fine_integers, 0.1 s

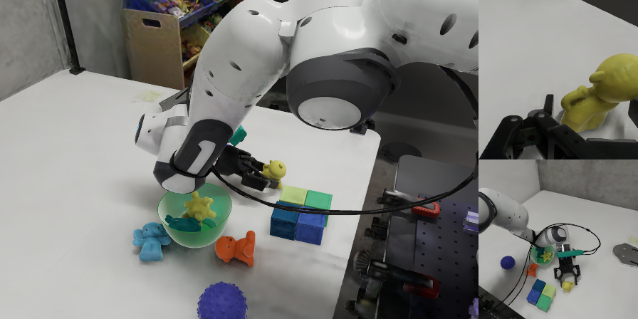R 480 -223 26, -70 -49 -52, -62 78 9, 78. Camera 259 519 640, 31 -75 -59, -93 -38 0
48001,-22256,2583,7492,-19929,3047,7785

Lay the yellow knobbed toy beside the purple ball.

50086,-20855,5354,7816,-20088,2918,7836
